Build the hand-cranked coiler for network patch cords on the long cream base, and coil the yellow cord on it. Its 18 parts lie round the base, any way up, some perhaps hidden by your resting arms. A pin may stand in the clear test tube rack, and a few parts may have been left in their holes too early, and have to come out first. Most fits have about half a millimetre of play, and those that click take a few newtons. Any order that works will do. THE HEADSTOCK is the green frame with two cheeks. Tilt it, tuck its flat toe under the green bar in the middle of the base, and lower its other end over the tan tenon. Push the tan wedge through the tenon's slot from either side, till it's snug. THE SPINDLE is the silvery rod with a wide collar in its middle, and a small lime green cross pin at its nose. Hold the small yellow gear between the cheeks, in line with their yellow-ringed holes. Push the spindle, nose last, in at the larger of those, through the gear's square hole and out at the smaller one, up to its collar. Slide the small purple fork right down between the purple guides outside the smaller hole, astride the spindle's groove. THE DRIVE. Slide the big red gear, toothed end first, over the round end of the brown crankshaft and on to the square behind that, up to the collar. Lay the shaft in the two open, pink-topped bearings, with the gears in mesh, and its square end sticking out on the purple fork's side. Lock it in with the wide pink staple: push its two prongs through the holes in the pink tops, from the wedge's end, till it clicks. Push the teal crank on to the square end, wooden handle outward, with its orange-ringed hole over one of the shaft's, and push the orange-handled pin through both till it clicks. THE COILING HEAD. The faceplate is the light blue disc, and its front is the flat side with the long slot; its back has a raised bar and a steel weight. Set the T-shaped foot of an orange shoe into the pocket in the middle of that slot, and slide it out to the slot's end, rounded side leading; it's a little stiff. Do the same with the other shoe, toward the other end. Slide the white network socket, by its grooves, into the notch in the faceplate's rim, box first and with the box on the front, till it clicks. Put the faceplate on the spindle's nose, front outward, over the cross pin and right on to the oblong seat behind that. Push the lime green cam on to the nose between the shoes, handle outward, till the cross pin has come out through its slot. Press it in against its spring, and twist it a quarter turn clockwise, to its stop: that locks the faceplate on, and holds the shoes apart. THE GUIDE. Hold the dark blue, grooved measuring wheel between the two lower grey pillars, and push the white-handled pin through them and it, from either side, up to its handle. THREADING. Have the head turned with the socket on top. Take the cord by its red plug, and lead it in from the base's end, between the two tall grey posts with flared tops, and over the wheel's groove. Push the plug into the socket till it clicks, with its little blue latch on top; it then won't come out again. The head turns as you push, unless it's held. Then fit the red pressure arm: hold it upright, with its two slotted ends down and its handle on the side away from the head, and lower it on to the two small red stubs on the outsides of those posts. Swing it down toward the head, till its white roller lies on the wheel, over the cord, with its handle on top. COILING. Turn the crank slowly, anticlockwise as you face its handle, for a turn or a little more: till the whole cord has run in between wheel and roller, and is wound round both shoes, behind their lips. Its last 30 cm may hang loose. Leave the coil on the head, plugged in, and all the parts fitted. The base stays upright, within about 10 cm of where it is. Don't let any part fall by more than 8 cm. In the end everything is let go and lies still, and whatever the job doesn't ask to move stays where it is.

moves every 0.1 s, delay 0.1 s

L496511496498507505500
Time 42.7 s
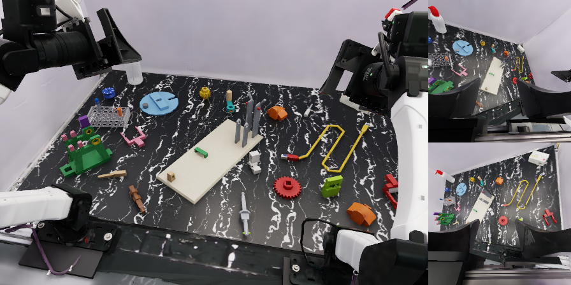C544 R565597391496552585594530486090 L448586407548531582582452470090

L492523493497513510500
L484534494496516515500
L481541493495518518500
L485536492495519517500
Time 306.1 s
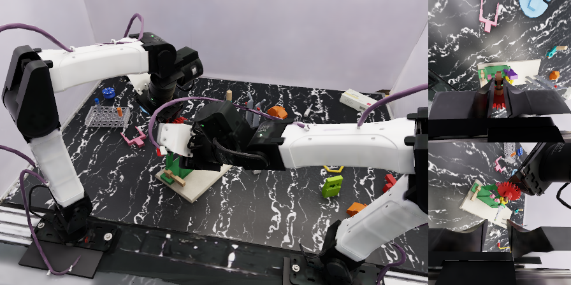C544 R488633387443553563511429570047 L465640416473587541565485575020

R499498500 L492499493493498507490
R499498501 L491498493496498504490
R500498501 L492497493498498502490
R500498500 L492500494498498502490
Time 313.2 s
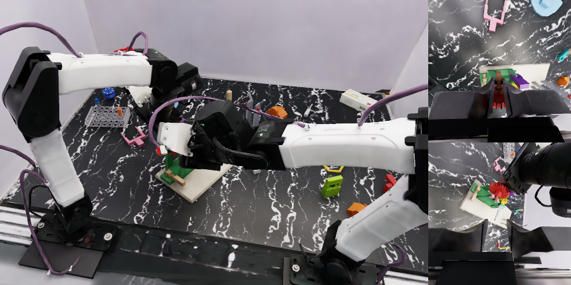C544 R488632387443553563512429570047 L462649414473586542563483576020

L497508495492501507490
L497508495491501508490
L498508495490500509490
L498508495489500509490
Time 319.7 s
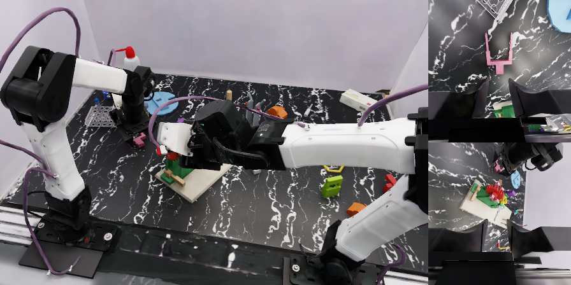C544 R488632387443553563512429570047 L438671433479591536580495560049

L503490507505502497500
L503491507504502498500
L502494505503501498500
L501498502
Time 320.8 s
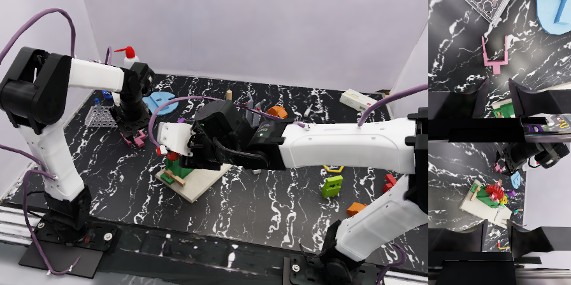C544 R488632387443553563512429570047 L438668435482590539581491559049

L494518509494499502500
L497515509495499502500
L500508509
L501506509498500501500
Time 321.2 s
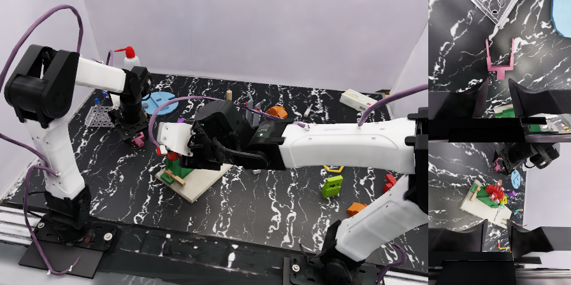C544 R488632387443553563512429570047 L436673435479592533580496560049

L501507509498499501500
L500509509497499501500
L499511508497499501500
L499510507497499501500
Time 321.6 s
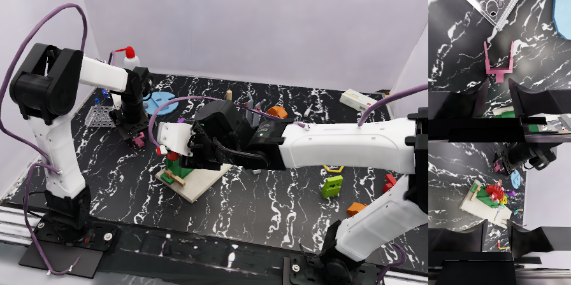C544 R488632387443553563512429570047 L436675436478592532580498561049

L500507506
L501504506
L502502506
L502502506
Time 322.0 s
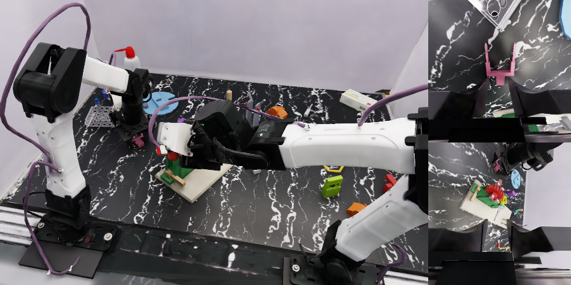C544 R488632387443553563512429570047 L435676436478593530579499561049

L502502506
L501502504
L500502501
hold
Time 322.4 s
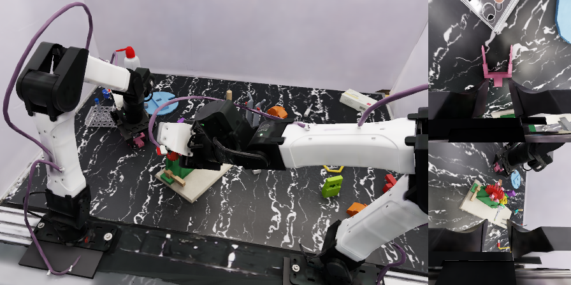C544 R488632387443553563512429570047 L436677438478593530579499561049

hold
hold
hold
L499500498499500501460
L499500498499500501460
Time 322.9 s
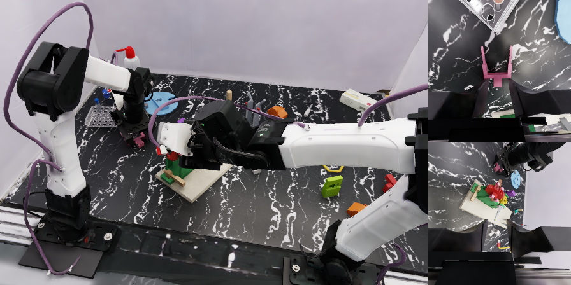C544 R488632387443553563512429570047 L436677438478593530579499561038

L499500498499500500462
L499501499500500500481
L500500499500500500481
L500500499500500500481
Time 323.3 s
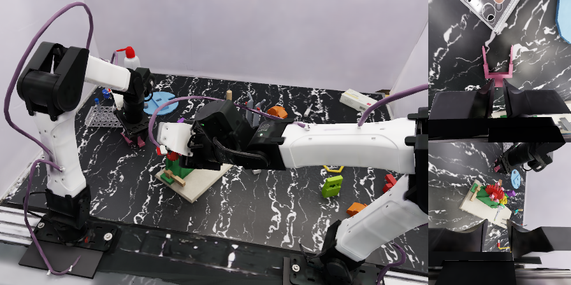C544 R488632387443553563512429570047 L436677438478593530579499561019

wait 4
R493498501508502502500 L499487492497501501490
R486495502516504504500 L498474486494502502490
R479502500524505503500 L504461481493508501490
R476517495527505500500 L510452480495515499490
R477529493529506496500 L515453475496521497490
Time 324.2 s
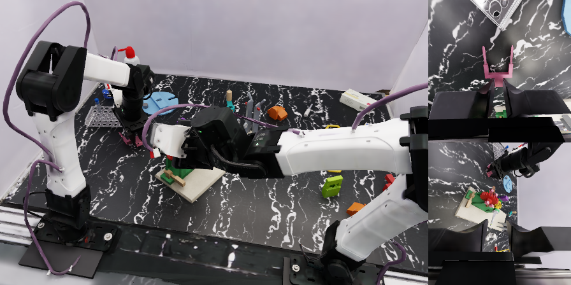C544 R482631386441539571515419557047 L435670435477594525581504558019

R478529493531507496500 L517459469495526497490
R480525493529506497500 L517466464493528497490
R482523492527505497500 L515470463493528497490
R492511495519504500500 L511477473495521498490
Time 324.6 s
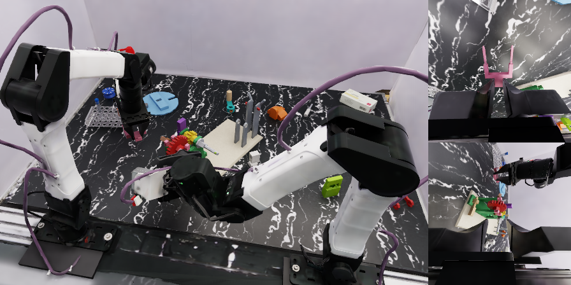C544 R473644383444525579507406534047 L439660427486596524593504537019

R500507496511503499500 L510477473496521497490
R506506497504502498500 L510477471495523497490
R507507497502502497500 L511474465495526497490
R507511496500501496500 L511471462495528496490
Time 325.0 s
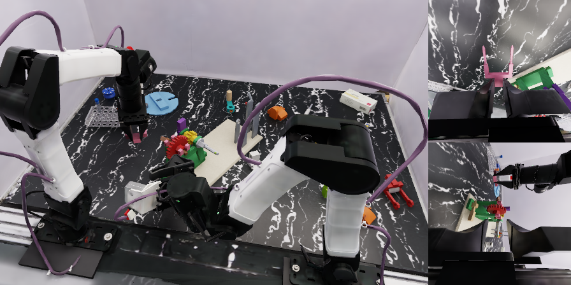C544 R471645383444518581507404526047 L441656420491597522598504521019

R507511496500501496500 L509471461496529496490
R507512496500501496500 L507473461495529496490
R507512496500501496500 L504476460496529496490
R506511496500501496500 L503478460496530495490
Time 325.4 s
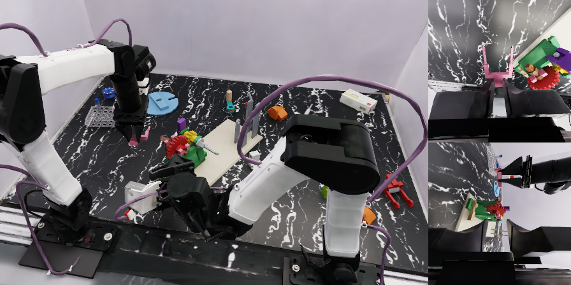C544 R471645383445517581507404526047 L443648410499598519600502495019

R506511497500501497500 L502480459498530493490
R504509498 L501482457498530492490
R503507499 L501486456499529490490
R501503500 L502489455499529489490
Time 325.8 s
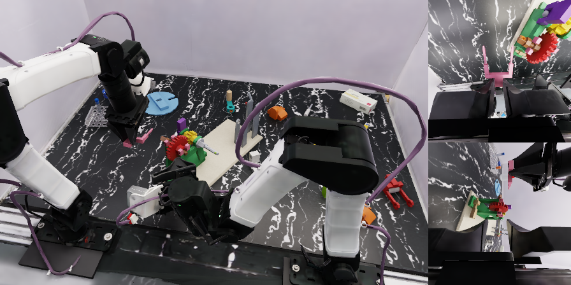C544 R473648382446519582504403525047 L443640399512597519594495466019

L503493457501526486490
L504494460503524483490
L505497466507519479490
L506498473509516477490
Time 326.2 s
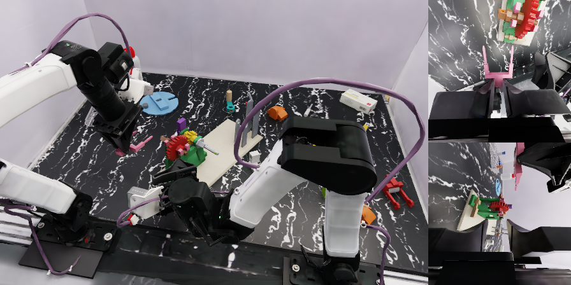C544 R473648382446519582505403525047 L443637390527594520584486448019

L508503486514511478490
L511505498518507479490
L518516509516505488490
L523523517513503496490
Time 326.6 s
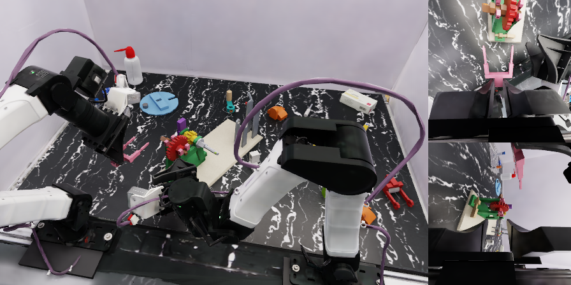C544 R473647382446519582505403525047 L442639383545584529577480440019

L522517518509502499490
L522518520504499506490
L519515522503495510490
L518515520502495512490
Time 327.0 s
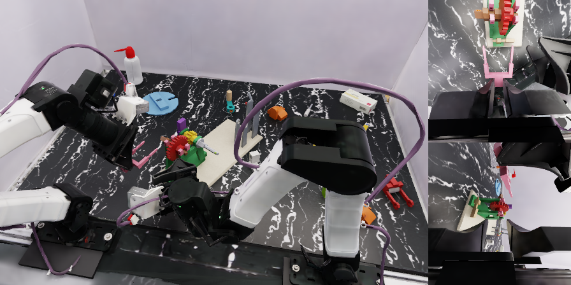C544 R473647382446519582505403525047 L447646386542585531575487435019

L518512515502496510490
L516504512504497505490
L517498510506498501490
L517496508505499500490
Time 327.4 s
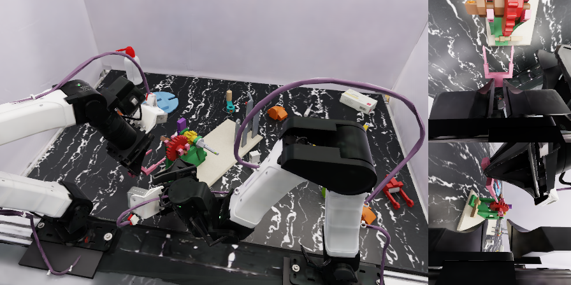C544 R473647382446519582505403525047 L449652386530591527576494435019

L517496508504499499490
L517497507504499499490
L517498507504500499490
L516497506504500499490
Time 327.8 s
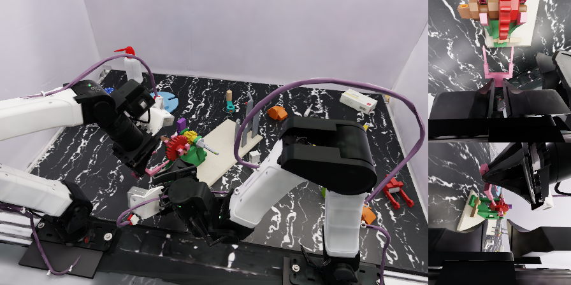C544 R473647382446519582505403525047 L451653386527593526575497434019

L514496507504499498490
L512494507504499497490
L511493507504499496490
L510493507504499496490
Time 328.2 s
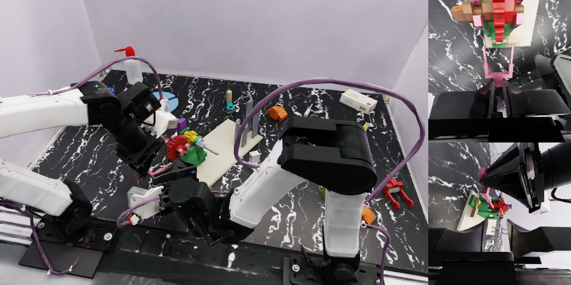C544 R473648382446519582505403525047 L453654386525593526574499433019

L510493507504499496490
L510493507504499496490
L509494506503499496490
L506496504502499497490
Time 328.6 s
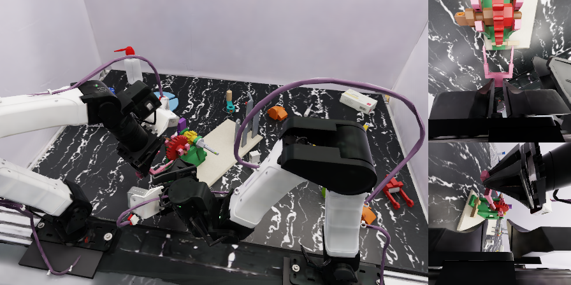C544 R473648382446519582505403525047 L454653387527592529575498433019

L503499502
hold
hold
hold
